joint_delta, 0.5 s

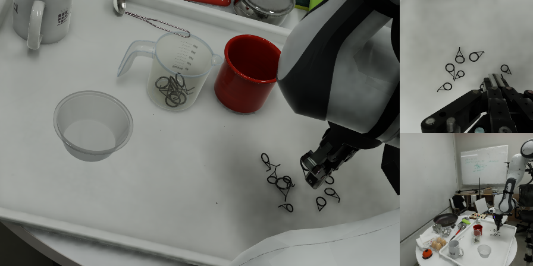R joints -12 26 1 -146 -5 174 -54, 431 -77 60, 2 0 -100, -76 65 -1, 2. Camera -93 177 705, 64 -11 -76, 14 -95 26

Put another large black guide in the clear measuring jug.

R523448515490507446529499
